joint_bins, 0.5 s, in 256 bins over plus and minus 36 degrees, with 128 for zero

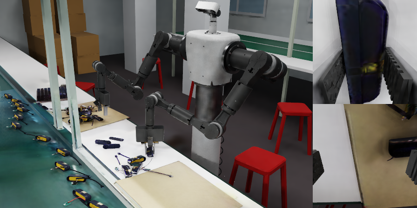R joints -69 74 101 -107 14 130 -6, 488 -442 88, 1 -1 -100, -2 -100 0, 80. L joints -115 -105 150 -83 -15 108 -125, 457 54 13, 1 -1 -100, 87 -49 1, 34. Camera 1337 1414 872, -53 -78 -34, -83 56 0

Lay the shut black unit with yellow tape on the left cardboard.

128 128 128 128 128 128 128 255 121 128 129 121 120 137 123 0
